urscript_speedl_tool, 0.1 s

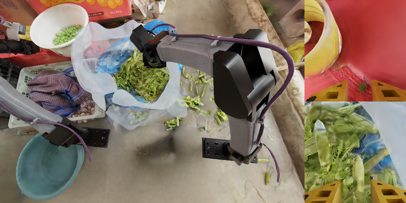R -10 514 358, 2 89 46, 100 0 -3, 28. L -639 488 460, 13 74 66, 98 1 -20, 21. Camera 737, -5 96 29, 100 5 0

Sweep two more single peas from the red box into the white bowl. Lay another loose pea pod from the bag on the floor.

speedl(in_tool([0.002, -0.001, -0.002, 0.00, 0.00, 0.00]), a=5) # right
rq_move(179) # right
speedl(in_tool([-0.006, -0.008, 0.002, 0.00, 0.00, 0.00]), a=5) # left
rq_move(201) # left
